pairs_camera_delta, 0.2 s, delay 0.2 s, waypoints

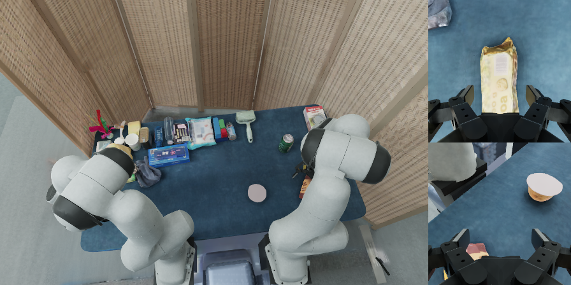R 416 199 1209, -55 74 38, -67 -67 33, 85. L -483 316 1209, 36 41 84, 19 85 -49, 72. Camera 1253, -3 -50 -87

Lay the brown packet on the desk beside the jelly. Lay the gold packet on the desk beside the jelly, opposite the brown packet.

R: position x=+34 y=+8 z=-2 rotation rx=+4.9 ry=-1.3 rz=-13.2 grip=+1 | L: rotation rx=-0.2 ry=-0.2 rz=-0.1 grip=-1
